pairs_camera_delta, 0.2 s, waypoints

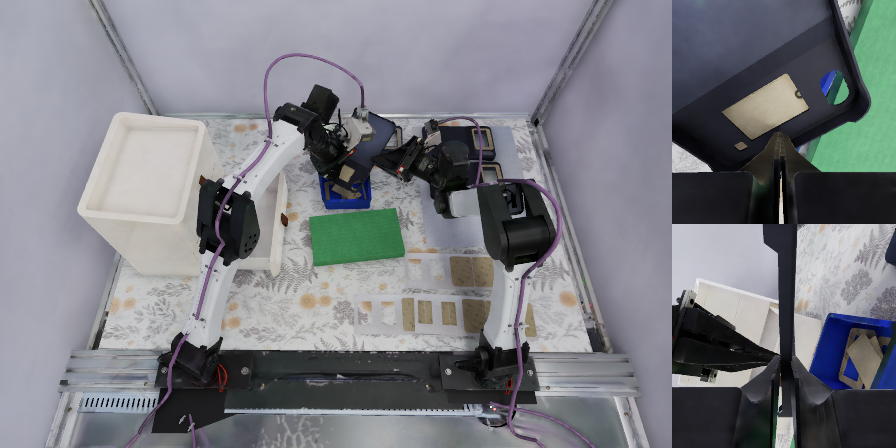R 102 -159 1028, -79 -49 36, 28 22 93, 9. L 2 -123 1035, 52 27 81, 40 77 -51, 0. Camera 951, -1 -51 -86

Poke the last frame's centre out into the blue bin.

R: position x=+0 y=+1 z=+0 rotation rx=-0.1 ry=-0.2 rz=-0.3 grip=-9 | L: position x=+10 y=-12 z=+7 rotation rx=+2.5 ry=+0.1 rz=-1.8
